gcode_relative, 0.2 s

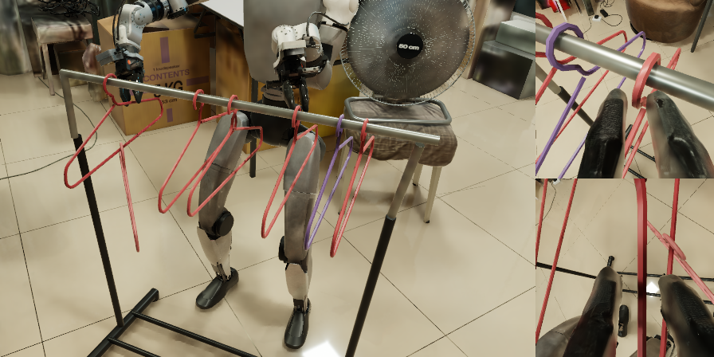R 332 -245 838, 59 47 -66, 18 -87 -46, 26. L 338 179 923, 70 51 -49, 54 -84 -10, 15. Camera 1146 467 1317, -77 -33 -55, -42 91 5

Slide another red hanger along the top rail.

T1 G91 G1 X-0.1 Y-0.1 Z-1.9 A0.1 B-0.1 C0.0 S12.3
T2 G91 G1 X-15.2 Y-5.2 Z6.2 A-1.1 B-2.7 C-4.3 S15.2
